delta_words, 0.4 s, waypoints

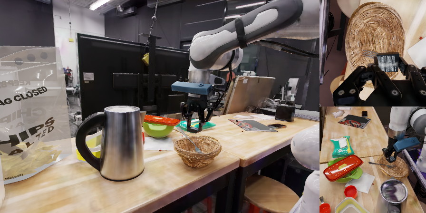R 144 184 614, -2 100 2, -77 -3 63, 46. Camera 323, 1 17 99, 100 -4 0

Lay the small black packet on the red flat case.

R left 18 up 54 away 31 tipnear 1 ccw 21 tipright 2 close 40
